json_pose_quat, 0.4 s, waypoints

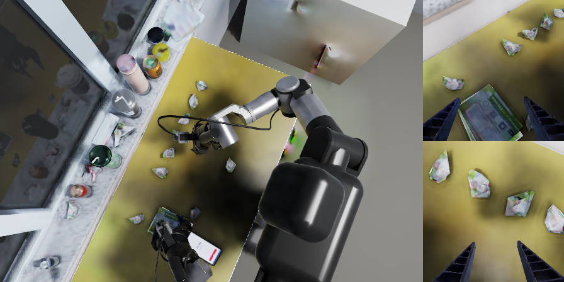R 426 -128 82, 43 23 -87, 47 -88 0, 57. L 373 198 177, 62 -40 -68, -58 -82 -5, 87. Camera 253 53 1429, 7 -16 -98, -91 -41 0
{"right": {"position": [0.426, -0.128, 0.082], "rotation": [0.061, -0.939, -0.234, -0.244], "gripper": 0.057}, "left": {"position": [0.373, 0.198, 0.177], "rotation": [0.101, 0.871, -0.286, 0.387], "gripper": 0.087}}

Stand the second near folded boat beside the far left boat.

{"right": {"position": [0.407, -0.192, 0.088], "rotation": [0.051, -0.950, -0.194, -0.240], "gripper": 0.058}, "left": {"position": [0.346, 0.145, 0.158], "rotation": [0.124, 0.850, -0.372, 0.351], "gripper": 0.080}}
